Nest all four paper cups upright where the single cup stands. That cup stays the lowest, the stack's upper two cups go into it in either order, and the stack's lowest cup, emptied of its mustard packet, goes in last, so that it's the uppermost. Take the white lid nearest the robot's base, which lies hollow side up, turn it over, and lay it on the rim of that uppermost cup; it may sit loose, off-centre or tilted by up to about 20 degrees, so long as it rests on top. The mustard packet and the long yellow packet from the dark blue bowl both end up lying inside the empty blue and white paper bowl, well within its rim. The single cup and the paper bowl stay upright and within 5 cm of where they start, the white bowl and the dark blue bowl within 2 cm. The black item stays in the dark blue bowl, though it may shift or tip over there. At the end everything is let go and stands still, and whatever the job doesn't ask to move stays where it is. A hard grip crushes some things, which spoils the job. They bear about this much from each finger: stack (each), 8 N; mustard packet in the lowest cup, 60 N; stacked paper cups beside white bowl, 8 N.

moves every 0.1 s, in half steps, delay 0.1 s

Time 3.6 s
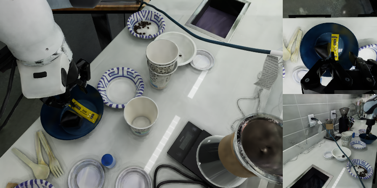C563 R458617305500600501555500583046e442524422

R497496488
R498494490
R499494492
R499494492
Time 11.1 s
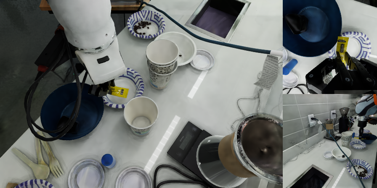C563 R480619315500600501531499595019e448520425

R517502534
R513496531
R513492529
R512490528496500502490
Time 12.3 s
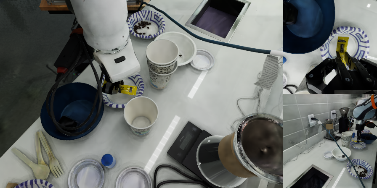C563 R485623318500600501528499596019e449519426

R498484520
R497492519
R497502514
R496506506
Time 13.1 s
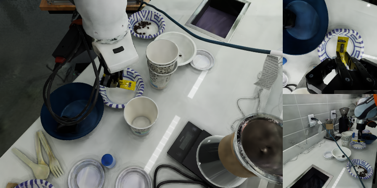C563 R484621321499600500531500595019e448516429

R504500494
R504500494
R501502493
R501502493
R501502493
R501502493
R502502495
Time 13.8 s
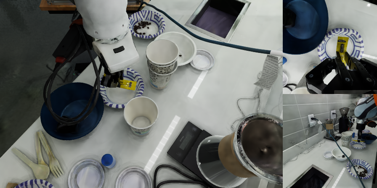C563 R485621321499600500530500595019e448516429

R500502496
hold
hold
hold
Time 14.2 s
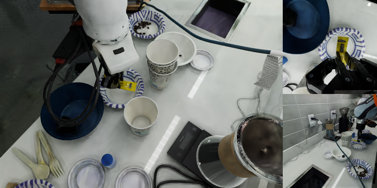C563 R485621320500600500531500595019e448516428

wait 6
R500516504
R500530504
R502540504
R501534502
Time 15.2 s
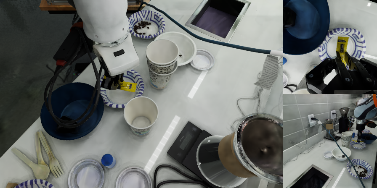C563 R484624321499600501530499595019e448517428

R502530499
R502526495
R502524495
R502524495
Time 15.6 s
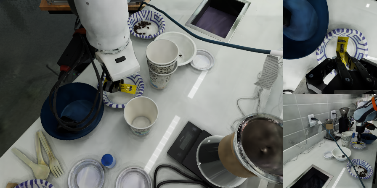C563 R484628321499600502530499595019e449519426

R502524495
R502524495
R502522495
R500516496
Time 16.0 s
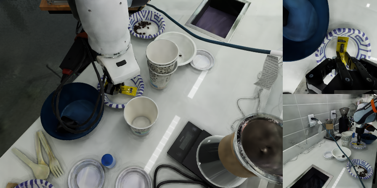C563 R485630321499600502530498595019e449520425

R500510496
R500506496497500499523
R500504496496500500523
R500504496496500500523
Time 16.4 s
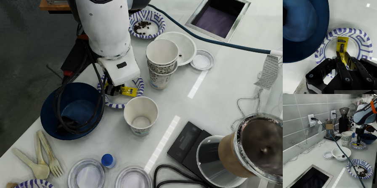C563 R485631320499600501530499595031e449520425

R499504498497500499515
R498504501497500499506
R497504503
R497502503
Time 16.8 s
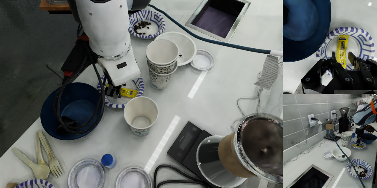C563 R485632320500600500530500595042e449520425

R498498505
R500496504
R500494504
R500494504
R500494504
R499494503
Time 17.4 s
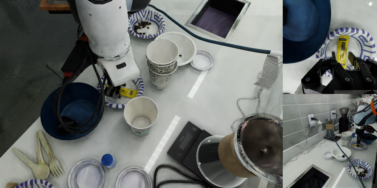C563 R485632320500600500530500595042e449520425

R501496502
hold
hold
hold
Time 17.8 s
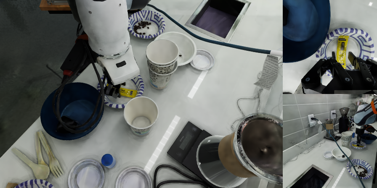C563 R485632320500600499530500595042e448518426

hold
R506470504496504486500
R509438507488506472500
R509426511486506467540
R504426520486506467540
R505436526487504469540
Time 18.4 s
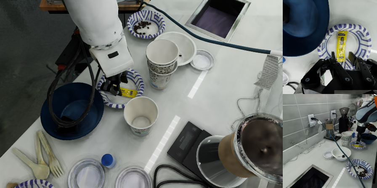C563 R486623319513599493533502594054e445514430

R510448528487504471534
R516456528486504467524
R519458529485504465515
R520460531484504461506
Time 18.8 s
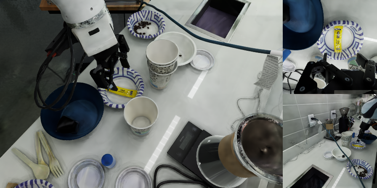C563 R489615322531594484537503593087e440507437

R520460531481504460500
R520460533480506458500
R523460534478506459500
R524462536478506457500
